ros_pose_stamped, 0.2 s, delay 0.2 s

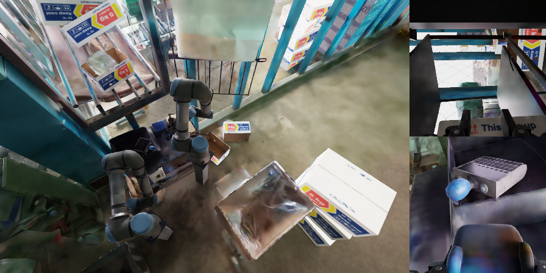R 312 -276 687, 41 67 -62, 80 -59 -11, 67. L 212 9 414, -7 -99 -8, 0 8 -100, 36. Camera -371 214 2070, 27 -41 -87, -84 -54 0
right_pose: {position: {x: 0.3115, y: -0.2757, z: 0.6872}, orientation: {x: -0.814, y: -0.384, z: -0.364, w: 0.241}}
right_gripper: {position: 0.0666}
left_pose: {position: {x: 0.2121, y: 0.0093, z: 0.4137}, orientation: {x: -0.024, y: -0.736, z: 0.676, w: 0.023}}
left_gripper: {position: 0.0361}

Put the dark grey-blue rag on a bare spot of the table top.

right_pose: {position: {x: 0.2806, y: -0.2457, z: 0.6580}, orientation: {x: -0.738, y: -0.562, z: -0.296, w: 0.229}}
right_gripper: {position: 0.0656}
left_pose: {position: {x: 0.2121, y: 0.0093, z: 0.4137}, orientation: {x: -0.024, y: -0.736, z: 0.676, w: 0.024}}
left_gripper: {position: 0.0363}
